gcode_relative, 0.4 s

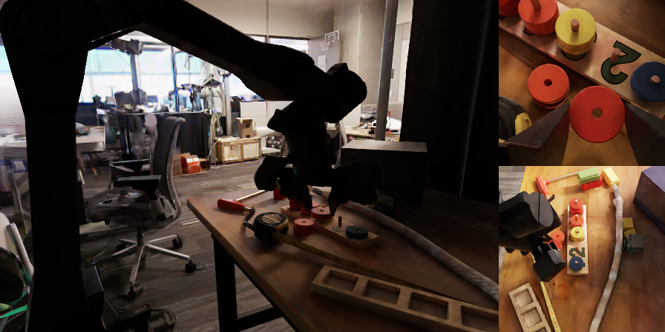R 406 37 64, 47 24 -85, 46 -89 0, 33. Camera 26 -325 249, 54 82 -21, 83 -55 -2

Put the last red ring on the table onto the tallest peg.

G91 G1 X41.9 Y83.3 Z18.3 A-0.1 B0.3 C22.9 S30.2
